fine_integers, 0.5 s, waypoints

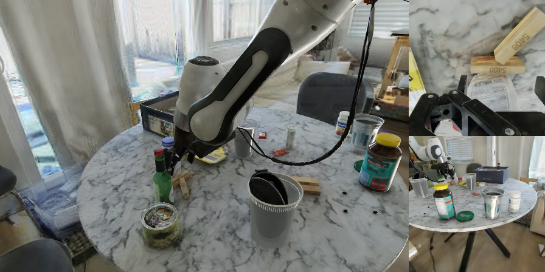R 700 166 59, 30 7 -95, -20 98 1, 83. Camera 122 503 499, 72 -53 -45, -61 -79 -3
69974,16597,5870,-2833,28213,550,8266

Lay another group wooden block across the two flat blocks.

71573,16909,2414,-2755,28064,351,8239
